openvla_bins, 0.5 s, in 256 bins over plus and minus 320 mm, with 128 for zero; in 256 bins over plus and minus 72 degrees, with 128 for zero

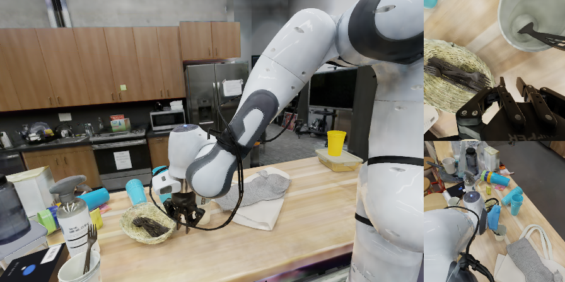R -92 280 600, -7 93 37, 93 19 -31, 31. Camera 470, -8 -96 -27

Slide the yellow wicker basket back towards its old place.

123 128 130 128 128 128 86
